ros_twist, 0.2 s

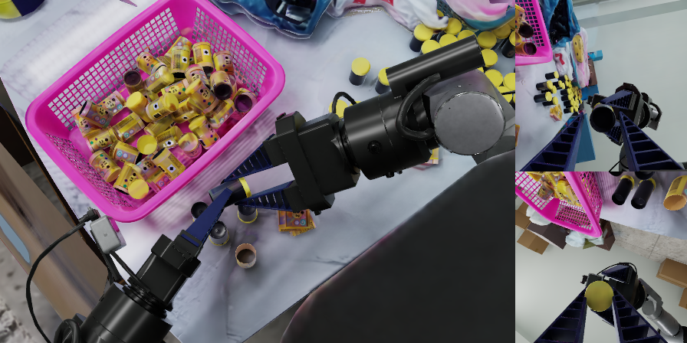R 330 -68 216, 42 75 -51, -87 16 -47, 30. L 332 -47 215, 33 -94 9, -17 3 98, 47. Camera 143 43 899, 26 -20 -94, -61 -79 0

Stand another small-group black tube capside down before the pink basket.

right_twist: {linear: {x: 0.000, y: 0.000, z: 0.000}, angular: {x: 0.00, y: 0.00, z: 0.00}}
right_gripper: {position: 0.019}
left_twist: {linear: {x: 0.001, y: -0.004, z: 0.003}, angular: {x: 0.00, y: 0.03, z: 0.00}}
left_gripper: {position: 0.018}
